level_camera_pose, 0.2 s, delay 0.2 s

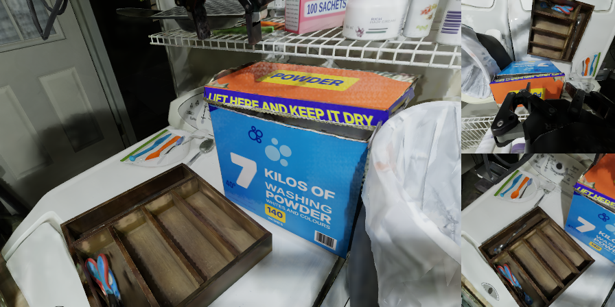R -10 78 387, 8 99 10, -76 0 64, 88. Camera 433, -5 56 82, 100 9 0
R497519347508599510424500564088

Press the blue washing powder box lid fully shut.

R494517342507599508424500565088
